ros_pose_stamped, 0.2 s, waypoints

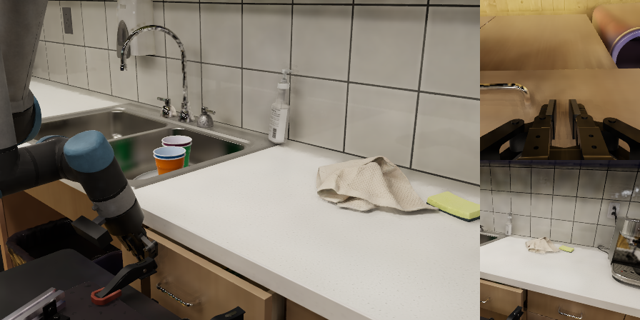R 260 -331 -88, 38 0 -93, 0 100 0, 14. Camera -258 -1106 429, 68 67 -31, 70 -71 0
pose: {position: {x: 0.2603, y: -0.3309, z: -0.0880}, orientation: {x: 0.001, y: 0.981, z: -0.001, w: 0.192}}
gripper: {position: 0.0139}

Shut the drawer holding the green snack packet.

pose: {position: {x: 0.2812, y: -0.3306, z: -0.0958}, orientation: {x: 0.002, y: 0.968, z: 0.000, w: 0.251}}
gripper: {position: 0.0138}
